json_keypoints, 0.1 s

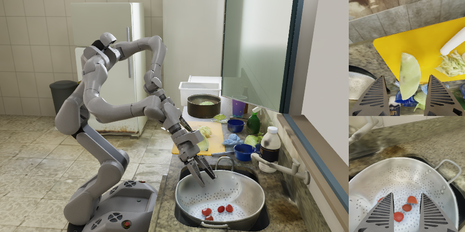R 621 -639 228, 57 -36 -74, -53 -85 1, 69. L 511 -209 237, 61 -13 -79, 21 98 0, 112. Camera 604 -1763 920, -10 93 -34, 99 11 0
{"right": {"points": [552.1, -596.0, 316.3, 644.0, -601.1, 227.4, 597.3, -676.7, 227.9]}, "left": {"points": [438.4, -193.2, 331.6, 525.2, -144.6, 237.4, 496.9, -273.5, 237.3]}}

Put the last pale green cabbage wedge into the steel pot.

{"right": {"points": [552.0, -595.8, 316.1, 644.2, -600.4, 227.2, 596.9, -677.0, 227.7]}, "left": {"points": [464.6, -190.6, 317.5, 550.6, -145.2, 220.3, 514.2, -274.3, 220.3]}}
